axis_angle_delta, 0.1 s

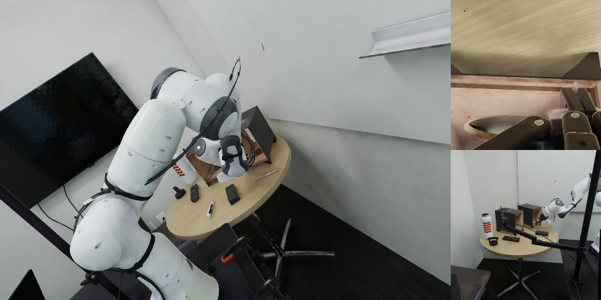R 523 -382 63, 56 -36 -74, 54 84 0, 4. Camera -583 -255 579, 94 -8 -34, -26 -80 -54

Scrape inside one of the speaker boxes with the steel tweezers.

position: -0.2 0.1 0.2; rotation: 0.02 0.01 -1.00 0.3; gripper: 0.0
